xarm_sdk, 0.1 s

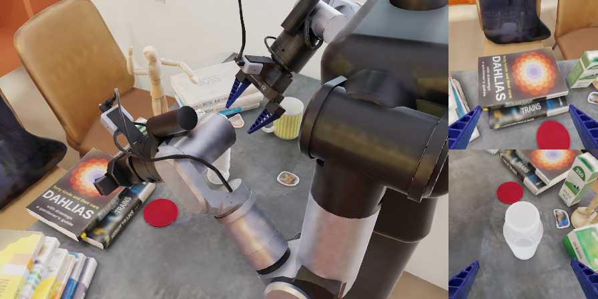R 324 -69 180, 36 62 -69, 87 -50 0, 103. L 436 222 213, 80 -11 -59, -13 -99 1, 103. Camera -58 618 838, 38 -61 -70, -85 -53 0
right.set_servo_cartesian([324.5, -68.5, 180.2, 179.7, -46.0, 60.2])
right.set_gripper_position(850)
left.set_servo_cartesian([435.5, 222.1, 212.6, 179.0, -53.7, -6.7])
left.set_gripper_position(850)

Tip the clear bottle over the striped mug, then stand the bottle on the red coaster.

right.set_servo_cartesian([333.9, -48.1, 156.1, 179.8, -45.8, 60.1])
